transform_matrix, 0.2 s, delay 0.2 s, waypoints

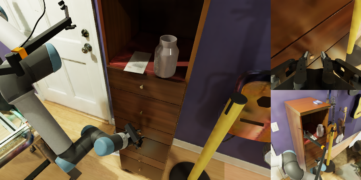R 828 -100 -385, 50 64 -58, 60 -74 -30, 29. Camera 863 -617 418, -8 74 -67, 99 10 -1
matrix: 0.624 0.602 0.498 0.828 0.203 -0.741 0.641 -0.100 0.755 -0.299 -0.584 -0.385; gripper: 0.029

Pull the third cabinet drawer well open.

matrix: 0.629 0.600 0.495 0.824 0.200 -0.740 0.643 -0.098 0.752 -0.305 -0.585 -0.384
